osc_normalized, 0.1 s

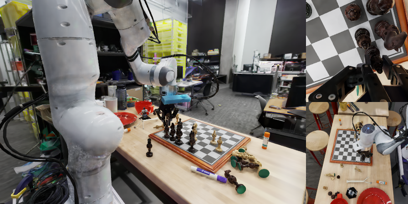R 453 141 74, 0 1 -100, -92 39 0, 21. Camera -103 -384 399, 64 73 -26, 75 -66 0

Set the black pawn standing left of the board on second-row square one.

[0.000, 0.000, 0.000, 0.000, 0.000, 0.000, 0.99]
